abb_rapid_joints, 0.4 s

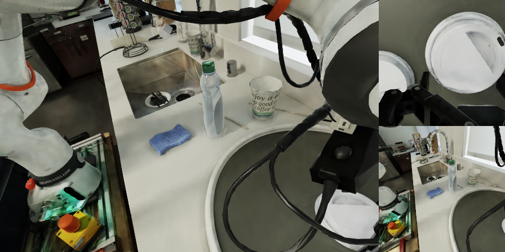R joints -27 38 -22 -83 14 119 19, 521 -489 65, -1 0 -100, 94 33 -1, 86. Camera 283 -482 415, 20 71 -67, 89 -41 -18
MoveAbsJ [-26.5,37.5,-21.7,-83.2,14.5,118.8,19.0], vmax, fine, tool0;
g_MoveTo 86.2;

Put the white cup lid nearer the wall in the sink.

MoveAbsJ [-20.5,30.1,-21.5,-90.6,11.9,119.2,24.9], vmax, fine, tool0;
g_MoveTo 59.8;
